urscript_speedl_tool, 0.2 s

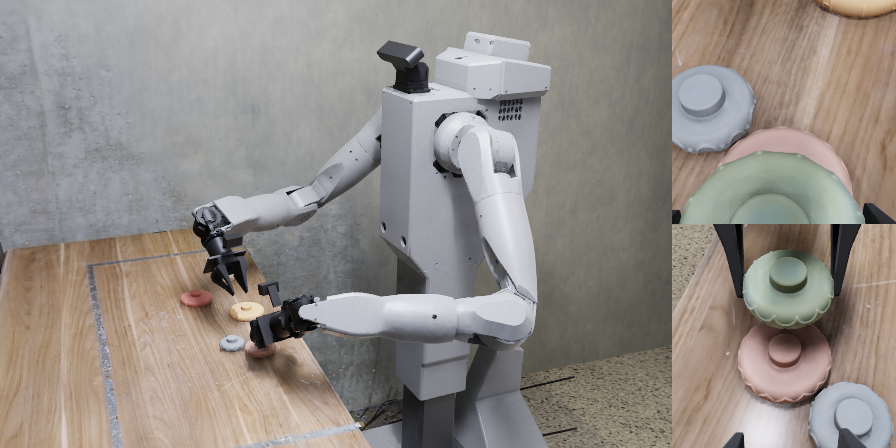R -239 778 1664, 46 58 -68, -83 0 -56, 34. L -166 838 1555, -47 57 67, 82 0 57, 65. Base. Camera 903, 0 34 94, 100 0 0

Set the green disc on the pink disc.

speedl(in_tool([0.007, -0.008, -0.048, -0.03, 0.02, -0.07]), a=5) # right
rq_move(156) # right
speedl(in_tool([-0.013, 0.009, 0.050, -0.01, -0.02, 0.00]), a=5) # left
rq_move(185) # left
set_base([0.000, 0.000, 0.00])
